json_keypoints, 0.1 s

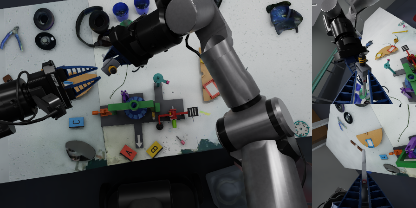R 476 53 278, -2 77 -64, -49 -56 -66, 9. L 424 80 330, 29 -94 -18, -74 -10 -67, 22. Camera 241 -57 859, 17 -2 -99, -11 -99 0
{"right": {"points": [477.5, -39.6, 354.9, 482.8, 60.9, 287.9, 468.3, 44.4, 268.4]}, "left": {"points": [388.5, 193.1, 351.5, 408.2, 78.3, 315.9, 439.2, 82.6, 344.1]}}

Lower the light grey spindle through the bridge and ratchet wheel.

{"right": {"points": [477.5, -39.4, 355.0, 480.5, 58.4, 284.9, 470.7, 47.2, 271.6]}, "left": {"points": [391.2, 185.4, 350.4, 410.3, 70.4, 315.0, 440.9, 74.5, 342.8]}}
